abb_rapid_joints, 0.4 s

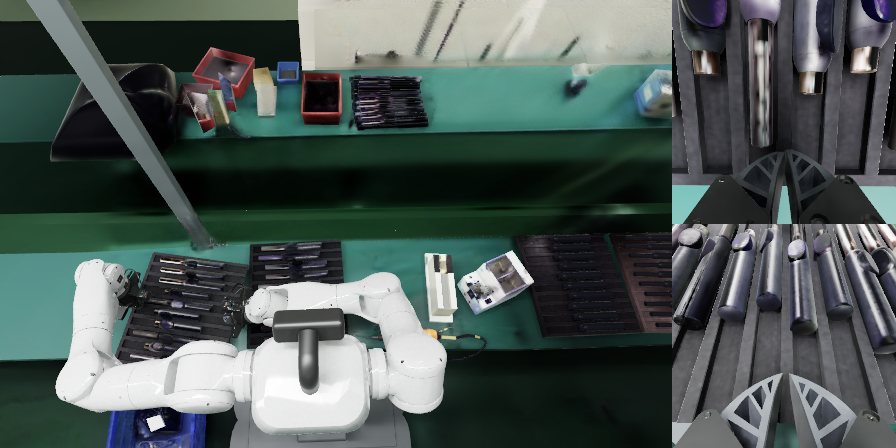R joints -42 -90 -9 -82 56 35 -11, 244 285 70, 10 67 -74, 99 -15 0, 6. L joints 93 -20 -82 -71 22 -24 -71, 290 572 73, 0 -2 -100, -99 15 0, 6. Camera -111 -30 1381, 46 -3 -89, -3 -100 2
T_ROB_R: MoveAbsJ [-42.4,-90.0,-9.3,-82.0,56.4,35.4,-11.2], vmax, fine, tool0;
T_ROB_R: g_MoveTo 6.4;
T_ROB_L: MoveAbsJ [93.0,-19.9,-81.5,-70.9,22.5,-24.2,-71.2], vmax, fine, tool0;
T_ROB_L: g_MoveTo 6.2;

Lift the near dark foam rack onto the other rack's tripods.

T_ROB_R: MoveAbsJ [-42.3,-89.8,-8.9,-82.5,56.3,35.1,-11.1], vmax, fine, tool0;
T_ROB_R: g_MoveTo 0.0;
T_ROB_L: MoveAbsJ [93.3,-19.5,-81.8,-71.2,22.6,-23.8,-71.4], vmax, fine, tool0;
T_ROB_L: g_MoveTo 0.0;
